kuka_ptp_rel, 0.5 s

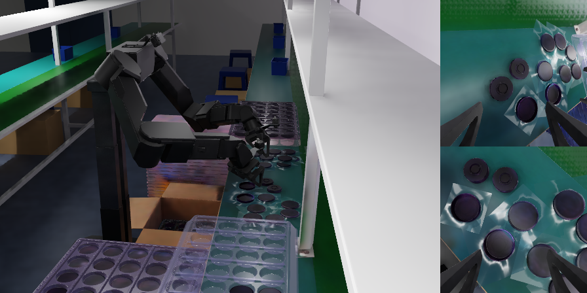R joints -48 53 68 -92 -65 9 48, 463 -230 92, 33 38 -86, 72 -69 -2, 78. L joints 35 -10 -44 89 53 32 -63, 499 -21 115, 39 -54 -75, -29 -84 45, 75. Camera 518 -1829 799, -10 93 -34, 99 10 0

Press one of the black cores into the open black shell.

R: PTP_REL {A1 -0.35, A2 -0.77, A3 2.62, A4 14.68, A5 4.06, A6 16.20, A7 -9.76}
R: GRIP(79.3)
L: PTP_REL {A1 5.04, A2 7.47, A3 -16.39, A4 -15.00, A5 -18.79, A6 9.81, A7 -2.58}
L: GRIP(44.1)
